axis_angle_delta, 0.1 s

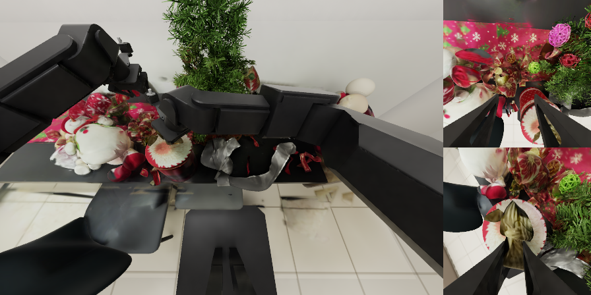R 449 188 223, 7 47 -88, 79 -56 -24, 29. L 600 309 274, 27 0 -96, 0 -100 0, 60. Base. Camera 220 22 559, 49 0 -87, 0 -100 0

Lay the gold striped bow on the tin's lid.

right position: 0.2 0.1 0.1; rotation: 0.63 -0.67 0.38 1.0; gripper: 2.5
left position: 0.0 0.0 0.0; rotation: -0.19 0.73 -0.66 0.1; gripper: 6.0
base: 0.0 0.0 0.0
